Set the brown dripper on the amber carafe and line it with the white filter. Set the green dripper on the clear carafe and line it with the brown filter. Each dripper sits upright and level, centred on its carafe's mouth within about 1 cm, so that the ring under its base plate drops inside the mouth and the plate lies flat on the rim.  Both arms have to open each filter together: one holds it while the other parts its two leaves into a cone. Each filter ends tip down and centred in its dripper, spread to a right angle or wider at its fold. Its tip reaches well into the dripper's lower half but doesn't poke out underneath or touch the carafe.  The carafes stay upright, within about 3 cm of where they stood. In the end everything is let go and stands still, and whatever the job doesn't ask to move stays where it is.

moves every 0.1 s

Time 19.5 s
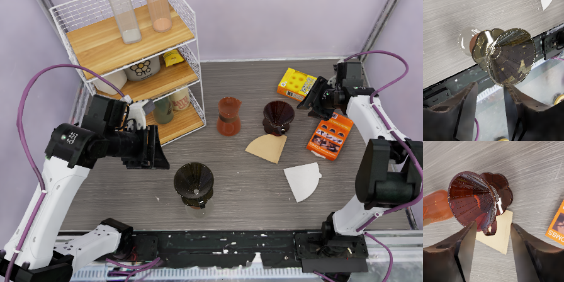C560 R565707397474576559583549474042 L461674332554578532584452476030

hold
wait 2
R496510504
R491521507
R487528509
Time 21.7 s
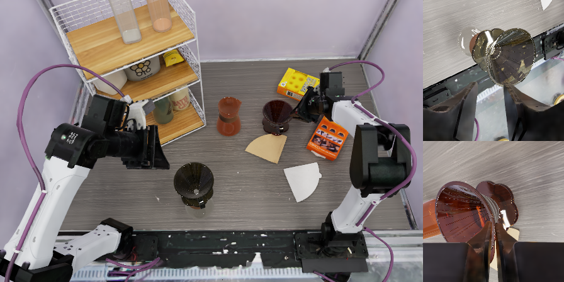C560 R558720402472575560582551474006 L461674332554578532584452476030

R498508498500500498494
R499507496499500498494
R500507495
R502507495497500499494
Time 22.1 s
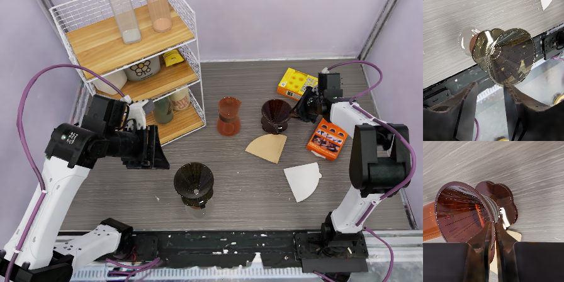C560 R557720403473574562582552475006 L461674332554578532584452476030

R502506494497500499494
R502506494497500499494
R502506494497500499494
R502506494497500499494
R502506494497500499494
R502506494497500499494
R500485495497500499494
R498464496497500499494
R492444496497500499494
R486426498
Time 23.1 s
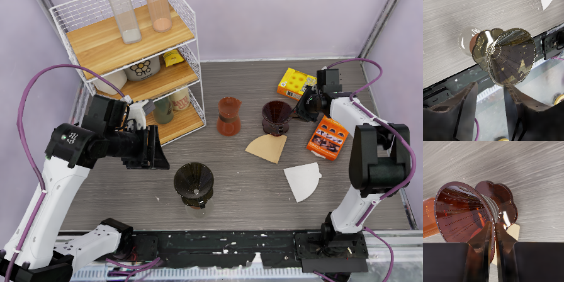C560 R557718401476579556583546470006 L461674332554578532584452476030

R487431503504500501494
R482424503506500502494
R479424500505501503494
R470419499504501503494
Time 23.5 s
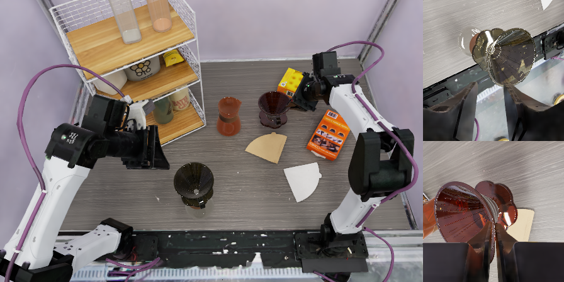C560 R553705401477580555585544471006 L461674332554578532584452476030

R475432501505501504494
R472435498504502504494
R467444495502503503494
R456440496503503503494
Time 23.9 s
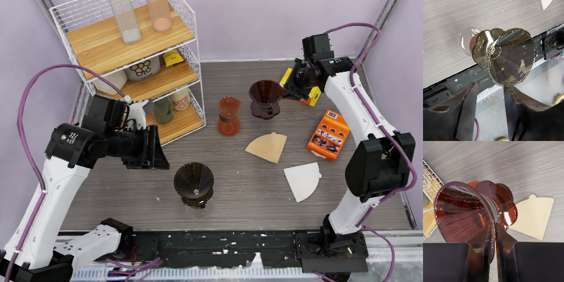C560 R542687400477580556585544472006 L461674332554578532584452476030

R447451501504502504494
R450469502502502504494
R461482504501504503494
R476485506501505503494
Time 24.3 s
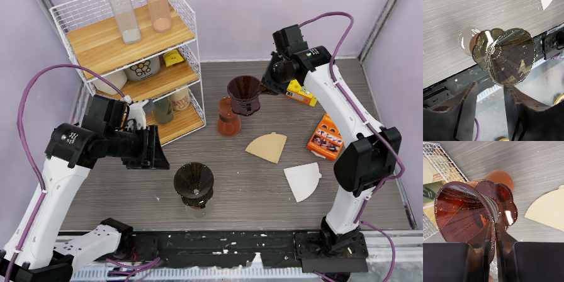C560 R527683399476581554586543474006 L461674332554578532584452476030

R480484508504505504494
R482481510506504505494
R481480512507503506494
R479481513507502506494
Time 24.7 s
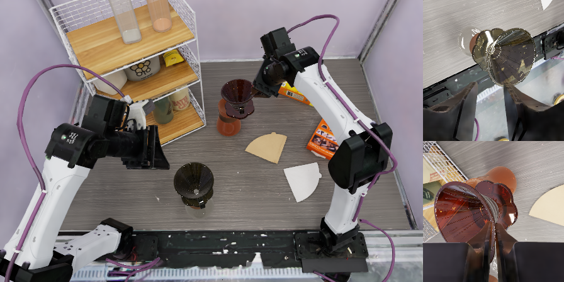C560 R522686398478583552586541471006 L461674332554578532584452476030

R481480514507502506494
R483477514508502506494
R485477514508502506494
R485478513508502506494
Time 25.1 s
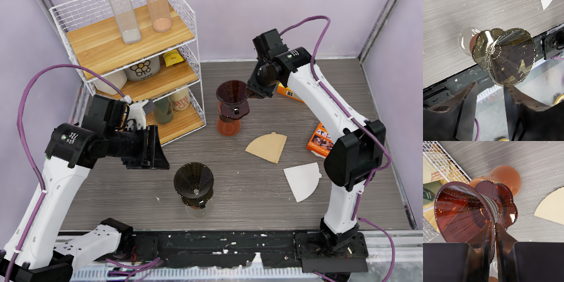C560 R519687399479583552586541470006 L461674332554578532584452476030

R485478514508502507494
R486478513508502507494
R488478513508502506494
R490477513507501506494
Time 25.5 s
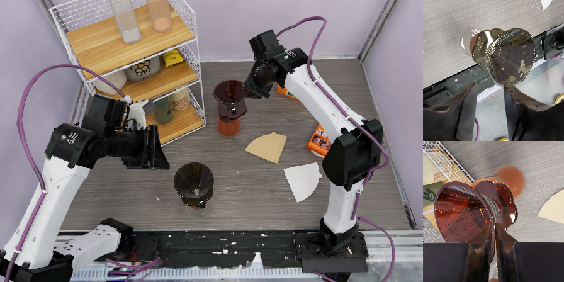C560 R517687399479582552586541470006 L461674332554578532584452476030

R492477512507501506494
R492477512507501506494
R494477510507501506494
R494477510507501506494
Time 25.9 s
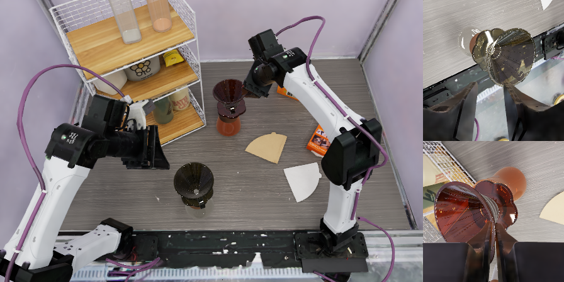C560 R516687400479582553586542470006 L461674332554578532584452476030

R494478509507501505494
R495481508506500505494
R496487505504500504494
R498493502502500502494
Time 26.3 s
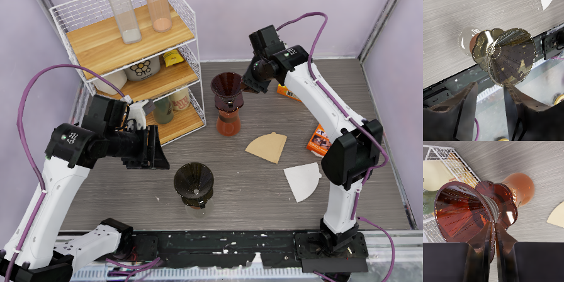C560 R515683402476579557584546471006 L461674332554578532584452476030

R499495500
R500496499
R500497499
R500499498
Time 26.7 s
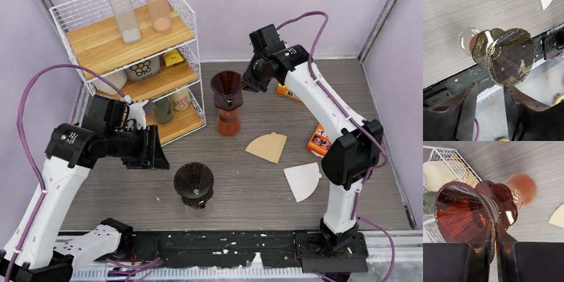C560 R515682402476578558584547472006 L461674332554578532584452476030

R500499498
R501499498
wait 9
R501505498501500501494
R502510499
R502515499502500501494
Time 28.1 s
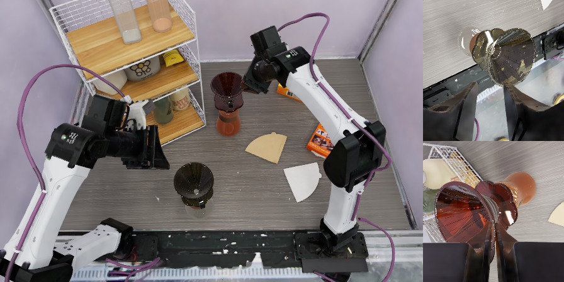C560 R515682401475578558583547472006 L461674332554578532584452476030

R500514502
R499514505
R498512506
R498512506
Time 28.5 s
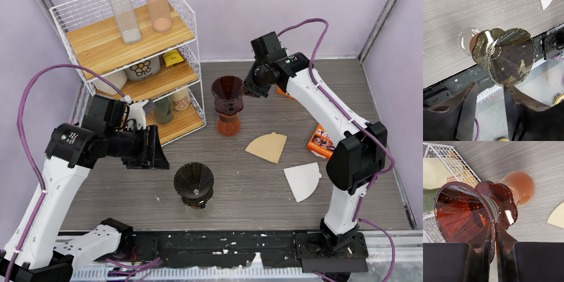C560 R515686401475578558583548472006 L461674332554578532584452476030

R498513505
R499511504
R499508504
R499506504
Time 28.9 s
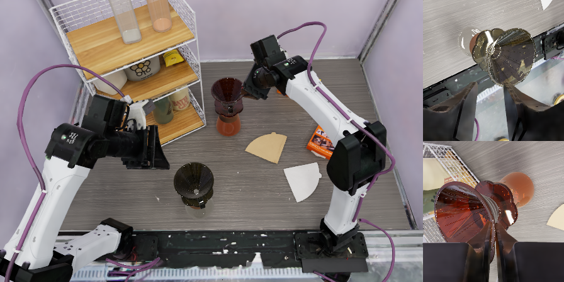C560 R515688401475577558583548472006 L461674332554578532584452476030

R499504504
R499504503
R500505503501500500524
R500505502501500500524
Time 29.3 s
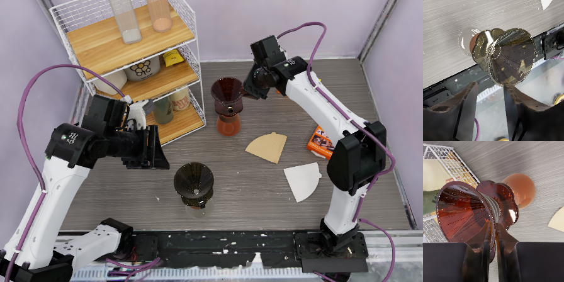C560 R515688401474576559583549473017 L461674332554578532584452476030

R500504502501500500522
R501503500
R501504500
R502505499
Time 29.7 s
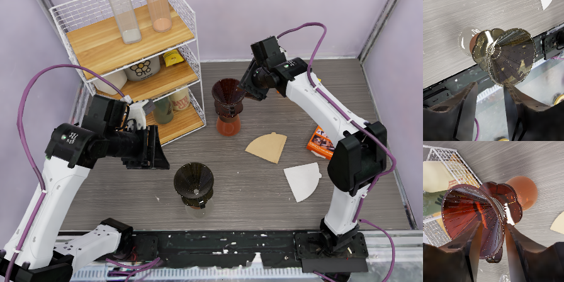C560 R515688402474575560582550474029 L461674332554578532584452476030

R502504498
R502504498
R501503499
R501503499
R501503499
R501502499
R501503499
R501502499
R501502499
R501502499
